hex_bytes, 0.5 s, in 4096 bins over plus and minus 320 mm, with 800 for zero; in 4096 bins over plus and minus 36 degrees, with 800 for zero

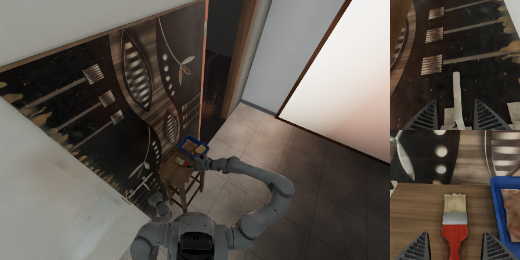R -27 1083 540, -64 67 38, 51 0 86, 70. L -348 1308 395, -52 62 59, -75 0 -66, 46. Camera 906, 1 78 62, 100 -1 0

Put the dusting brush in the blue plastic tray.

8088038008017E780573F8008008008008008009AE
